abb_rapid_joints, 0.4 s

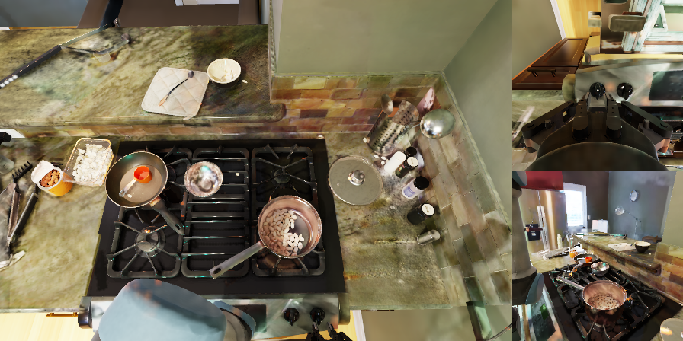R joints -294 -94 150 -132 -61 62, 137 -314 33, 53 0 -85, -1 100 0, 30. Camera 182 -134 915, 46 0 -89, -1 -100 0
MoveAbsJ [-293.8,-94.2,150.1,-131.7,-61.4,62.0], vmax, fine, tool0;
g_MoveTo 29.6;

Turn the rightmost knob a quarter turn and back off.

MoveAbsJ [-292.8,-92.7,150.7,-134.4,-61.3,63.9], vmax, fine, tool0;
